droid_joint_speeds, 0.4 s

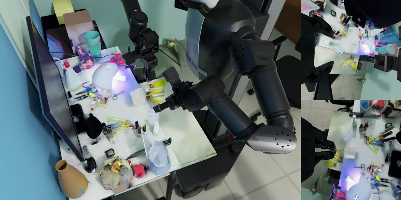R joints 83 -130 -69 -135 -160 15 -72, 264 -110 162, 1 1 -100, 22 -98 0, 1. L joints -21 65 -30 -154 63 69 -7, 262 74 184, 17 -59 -79, -96 -27 0, 92. Camera 567 702 1047, -23 -60 -77, -93 36 0

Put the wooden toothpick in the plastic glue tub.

[0.00, -0.07, 0.03, 0.28, 0.01, 0.15, 0.10, 1.00, 0.00, 0.00, 0.00, 0.00, 0.00, 0.00, 0.00, 0.00]
